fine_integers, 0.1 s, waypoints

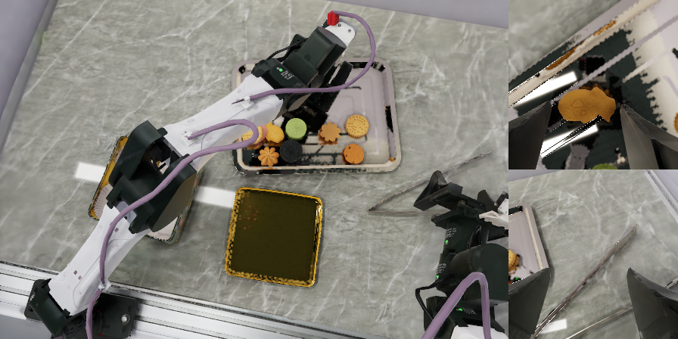R 340 -322 118, 97 -18 -18, -20 -98 -9, 83. L 533 -41 26, 62 -26 -74, -38 -93 0, 75. Camera 146 4 767, 23 5 -97, 20 -98 -1
33957,-32244,11781,23382,-3264,19751,8260,53255,-4074,2611,27552,-5419,10554,7540

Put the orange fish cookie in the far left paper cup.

33961,-32245,11790,23379,-3265,19755,8260,53190,-4291,2126,27567,-5297,10536,4370
